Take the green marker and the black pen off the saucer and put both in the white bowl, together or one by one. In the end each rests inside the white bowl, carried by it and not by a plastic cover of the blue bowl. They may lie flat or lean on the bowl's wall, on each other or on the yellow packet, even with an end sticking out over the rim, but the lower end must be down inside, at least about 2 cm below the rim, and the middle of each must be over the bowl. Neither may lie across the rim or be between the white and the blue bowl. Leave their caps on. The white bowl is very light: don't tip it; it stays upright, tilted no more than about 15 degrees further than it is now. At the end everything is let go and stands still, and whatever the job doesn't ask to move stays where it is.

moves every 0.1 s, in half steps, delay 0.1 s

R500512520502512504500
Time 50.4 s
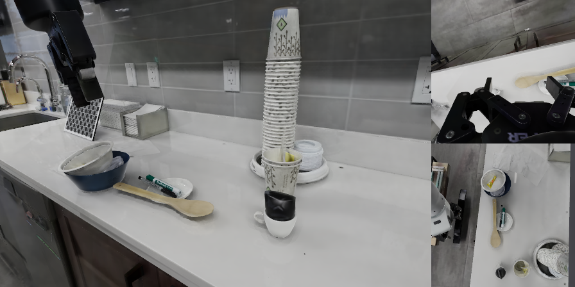C519 R453518342524596490440523577088e339444282

R501524540503522508500
R500544574507540517494
R504556603510552523494
R511564619510560525486
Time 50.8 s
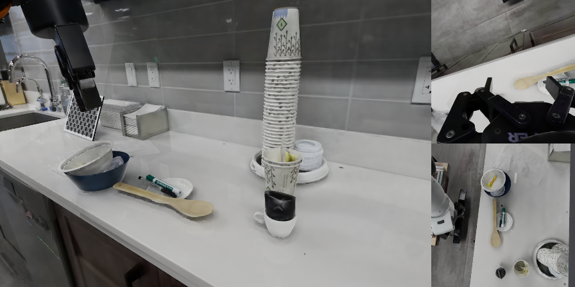C519 R451523348518598490451518585082e343442286

R516568626510564527491
R520570628510566529484
R520572628510566529492
R522572628510566527485
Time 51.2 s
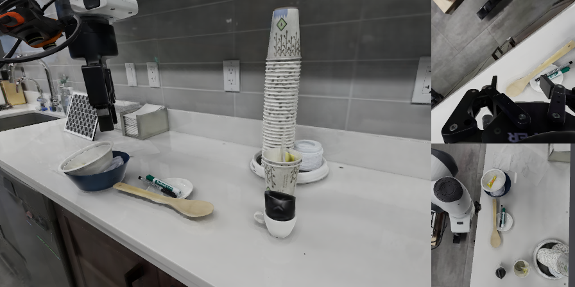C519 R451533364501600492478508597065e357437298

R520574628512566527492
R518576626512566527484
R517578624512568527491
R515582619510568527485
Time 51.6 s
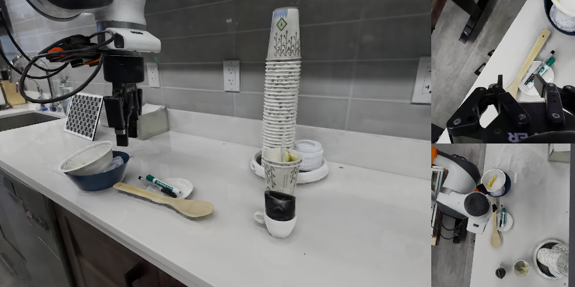C519 R452545380487599500510501600047e372437309

R515586617510566527492
R514592609510566527493
R514598603512566527500
R514596583508554521500
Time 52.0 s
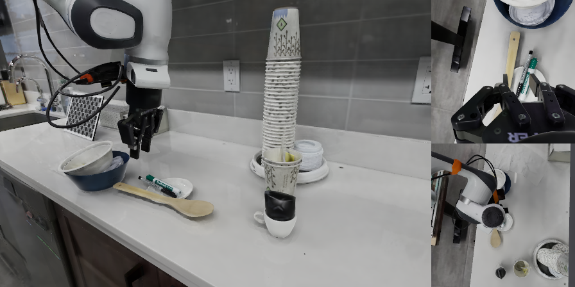C519 R452558395476596512541499591040e384440319

R513594565507540517500
R511562545503524510500
R508532533502516506500
R508506525502510502500
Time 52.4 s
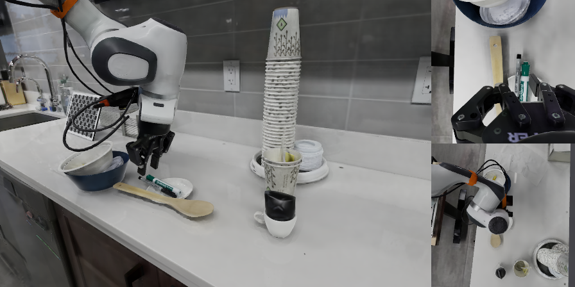C519 R452571400471594517554501584040e392444325

R506492523502508500500
R505488518504506500500
R503490516
R503494512
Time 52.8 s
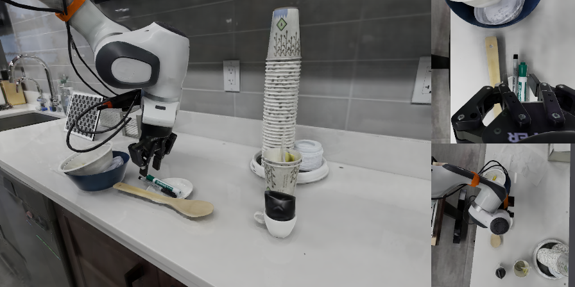C519 R453570402471594519556501583040e393445326

R501498508
hold
hold
hold
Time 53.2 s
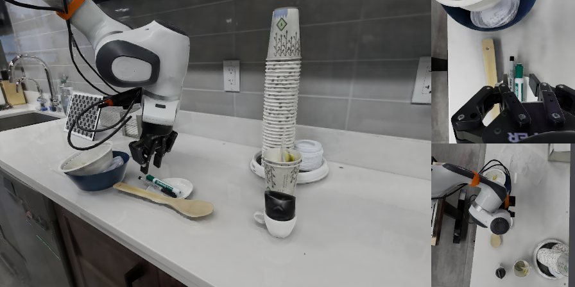C519 R453570403471594520557500582040e393445326

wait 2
R506518498
R510534497
R510544497
R508548497
R506542496
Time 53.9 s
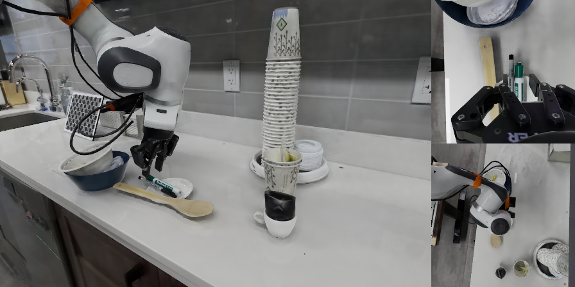C519 R454574403472594519558501582040e395446327

R504534498
R502524498
R502516500
R502510500
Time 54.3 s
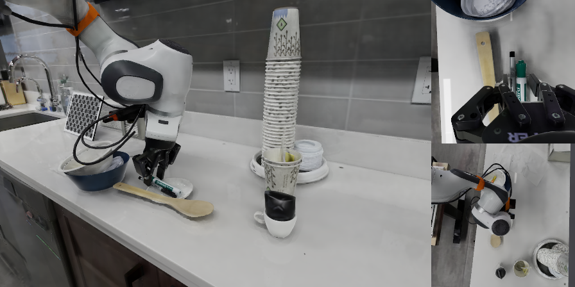C519 R454579403471594519559501581040e397448329

R502508500
R502506500
R502506500
R502506500
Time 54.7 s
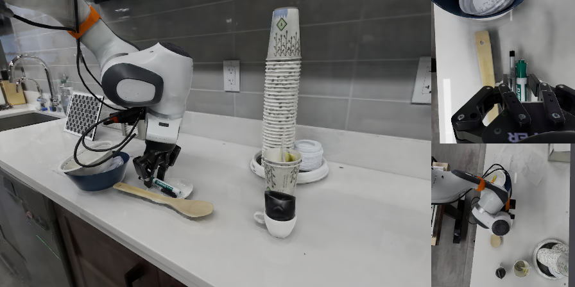C519 R454580403472594519559501581040e398448330

R502504500
hold
hold
hold
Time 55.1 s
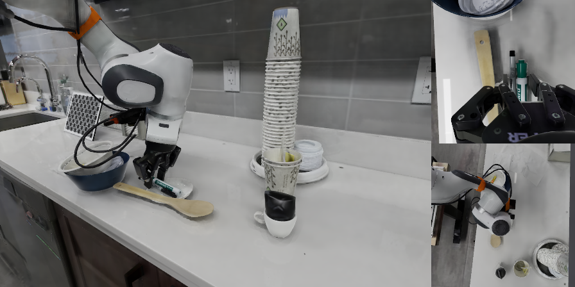C519 R454580403471594519558501581040e398448330

hold
hold
hold
hold
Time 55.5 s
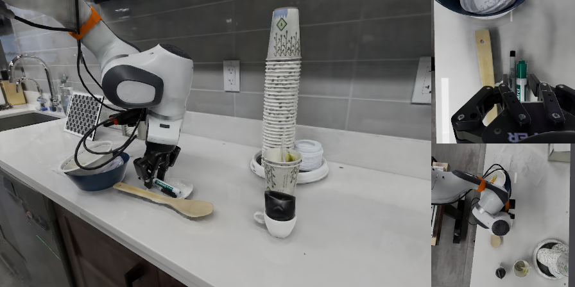C519 R454581403471594519556500583040e398448330

hold
R502500498500502500461
R500498498500502500461
R500498498500502500463
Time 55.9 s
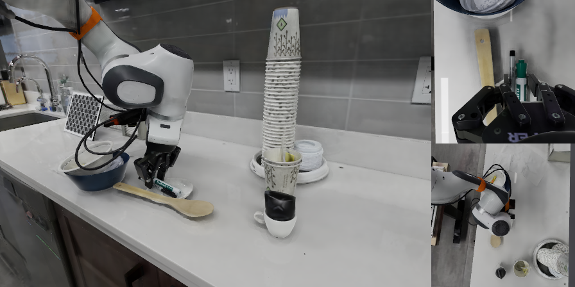C519 R455581403471594520557500582028e398448330

R498498498498500500472
R498474498498500500474
R496450498498500500474
R492412499497488486474
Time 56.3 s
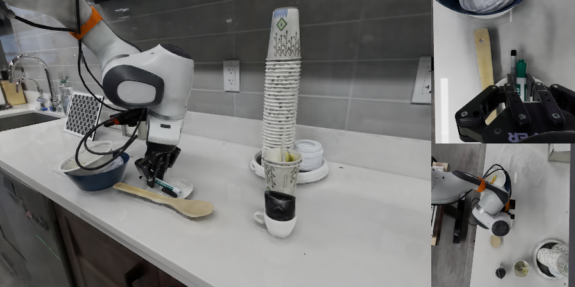C519 R455580403472594520557499582026e397447329

R482378495494476471490
R466358493489466457490
R448352492488460449490
R429360489488460445490
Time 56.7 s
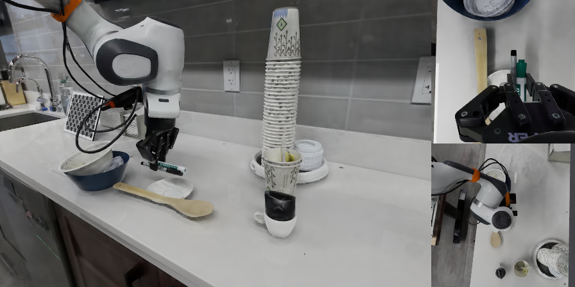C519 R456564406485598515542492590026e389443324

R419374486488460441490
R409394485490460441490
R401408486491460439490
R388430491491458439490
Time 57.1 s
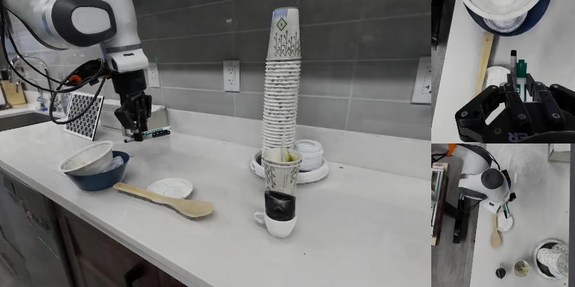C519 R446547409510599510518488598026e372438314

R382448493493458439490
R378472495493458439490
R378488497495458439490
R382508495495458437490
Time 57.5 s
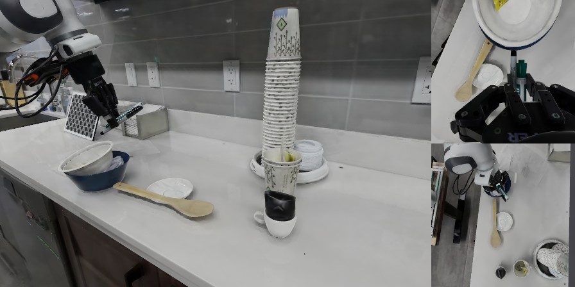C519 R428541412536593511491491599026e358437306

R386522497495458437490
R402530495498468450490
R418534494499478462490
R459520489502488476490
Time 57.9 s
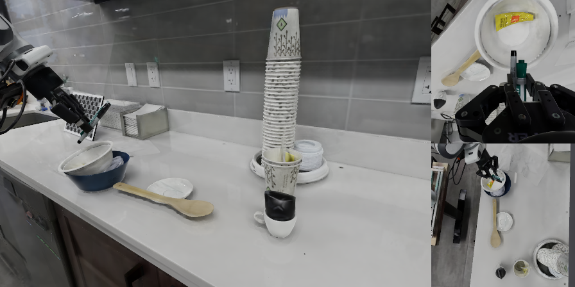C519 R410546415554582518470499595026e349438303

R489506489503496484490
R509494489503500490490
R515490491503500492490
R513490491503500492490
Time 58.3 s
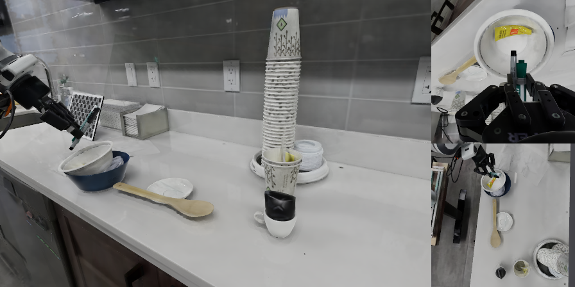C519 R407548414557580519468501595026e347438303

R509490493503500492490
R507492492505500492490
R503494492
R500498494
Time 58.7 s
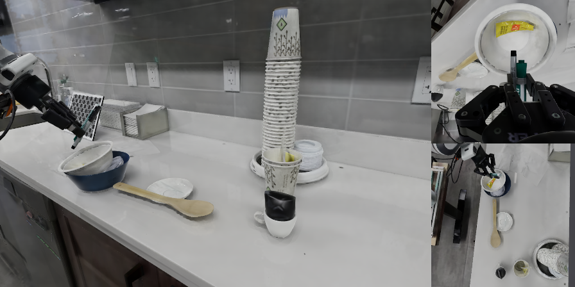C519 R408547414559578520468500595026e346439302

R500498496
hold
hold
hold
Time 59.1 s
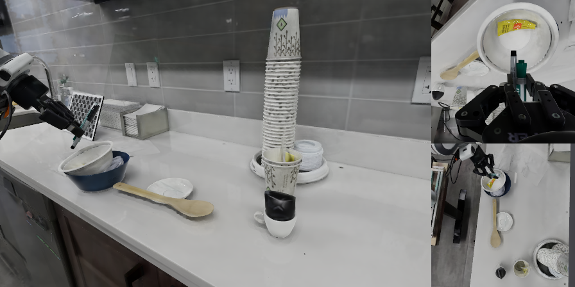C519 R408546413560577520468500595026e344439301

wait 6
R508532507
R515560511
R523582514
R527592514498502506490
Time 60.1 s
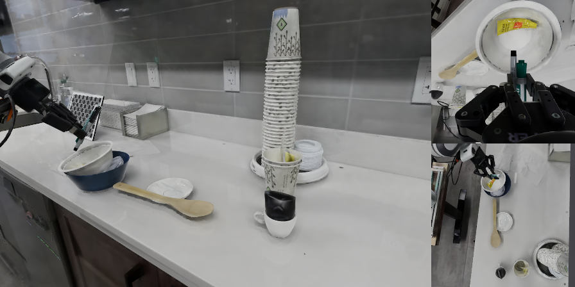C519 R410551414562576521467500594026e346439305

R525580518497502508490
R520562524499502508490
R514542525500500506490
R508528525
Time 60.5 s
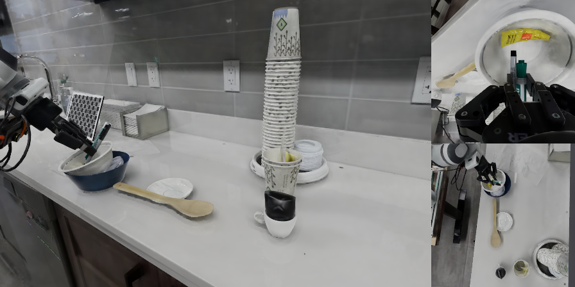C519 R414562414561577520468501595026e354438314

R504518520
R505512516
R505510512
R507508511
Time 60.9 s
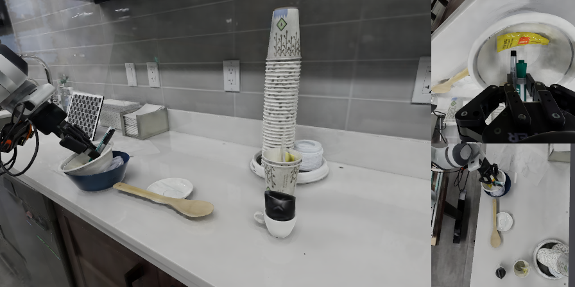C519 R415564415559578520467500594026e359438317

R505504508
R506502506
R504500506
R504500506
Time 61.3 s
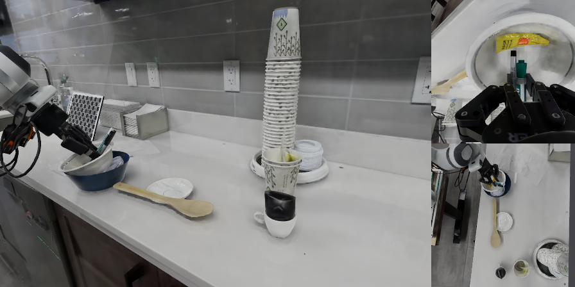C519 R415565416559578521467500594026e360438318

R504500504
R506500504
R506500502
hold
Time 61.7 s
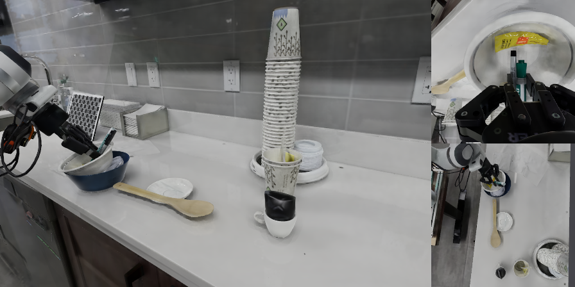C519 R415565416559578520467500595026e361438318

hold
hold
hold
hold
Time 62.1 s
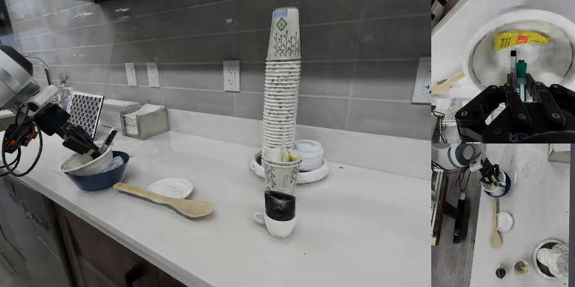C519 R416565417559578520468501595026e362438319

hold
R498498498500500500515
R498498498500500500515
R498498498500500500515
R498498498500500500509
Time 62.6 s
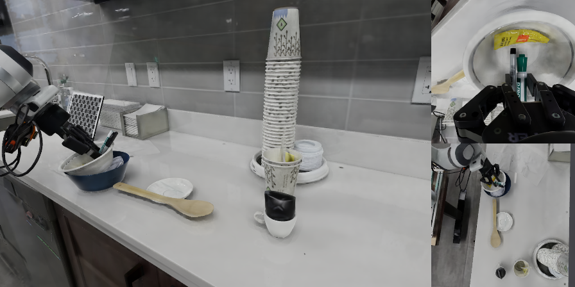C519 R416565417559578520468501595041e361438318

R490480495
R483464493
R465430485
R454400478
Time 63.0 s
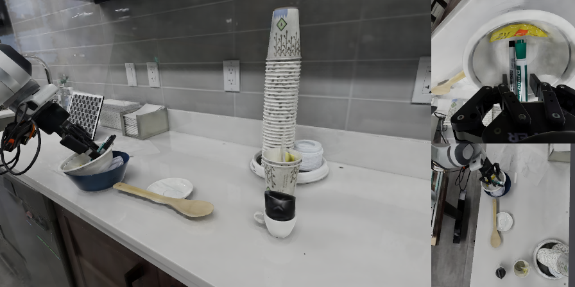C519 R414563417558579519469500595041e358438316

R450380470500498496540
R451368462503498492540
R467400463503496492540
R482438467500496496536
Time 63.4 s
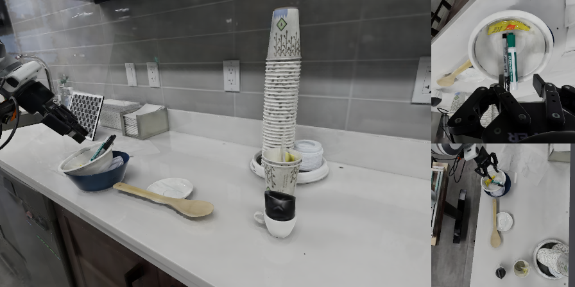C519 R405547416559578519469500595061e347439305

R498474470500498498528
R506496476498498502519
R505504482498498504510
R503502488
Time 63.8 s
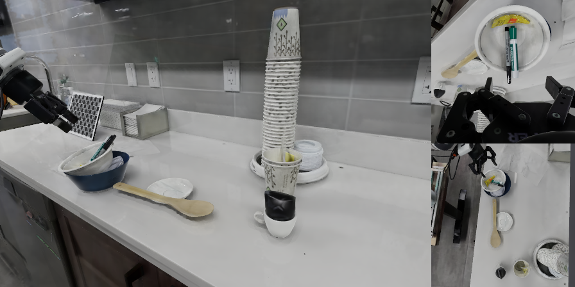C519 R405544414561577520469500595088e342440299

R501500492
R496496498
R496496500
R496498502
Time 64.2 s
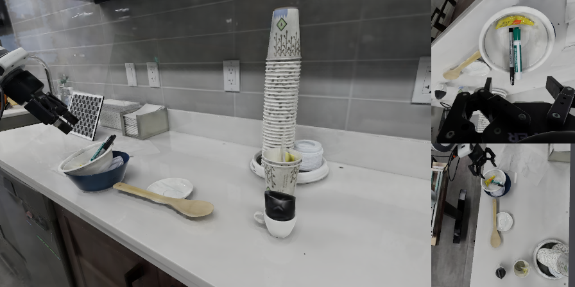C519 R405544412559578519468501595088e342440298

hold
hold
hold
hold
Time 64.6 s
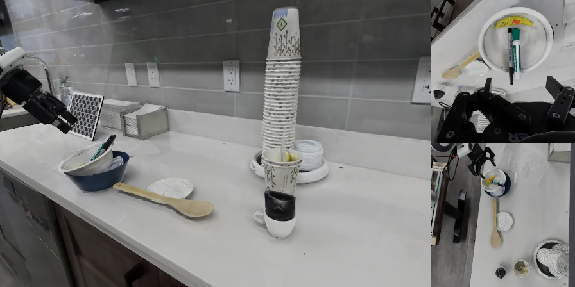C519 R405544412559578520468500595088e342440297

hold
hold
hold
hold
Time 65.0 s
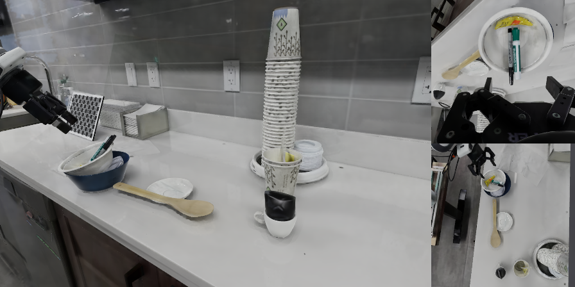C519 R405544412559578520467500595088e342440297

hold
hold
hold
hold
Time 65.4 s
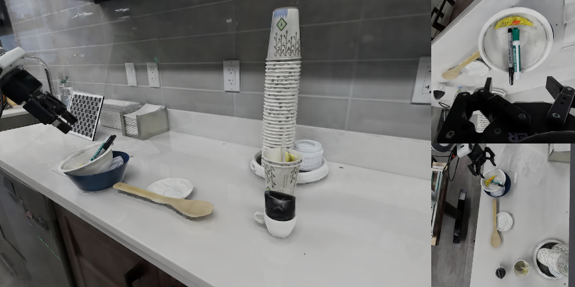C519 R405544412559578520467500595088e342440297

hold
hold
hold
hold
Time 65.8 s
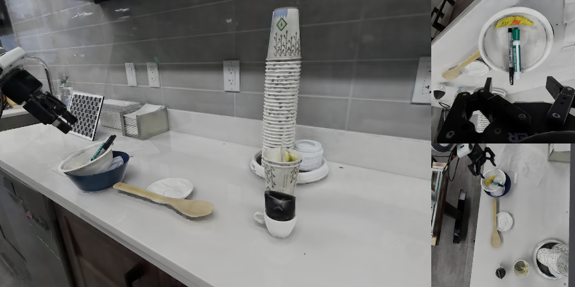C519 R405544412559578520468500595088e342440297

done
